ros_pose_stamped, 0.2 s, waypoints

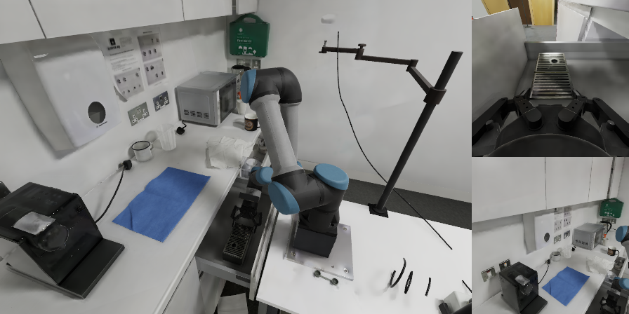R 293 44 -155, 0 81 -59, 100 0 0, 85. Camera 112 657 707, 27 -77 -58, -94 -33 0
pose: {position: {x: 0.2930, y: 0.0440, z: -0.1552}, orientation: {x: -0.630, y: -0.631, z: -0.320, w: 0.320}}
gripper: {position: 0.0849}

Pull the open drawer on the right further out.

pose: {position: {x: 0.2936, y: 0.0223, z: -0.1186}, orientation: {x: -0.632, y: -0.632, z: -0.317, w: 0.317}}
gripper: {position: 0.0835}
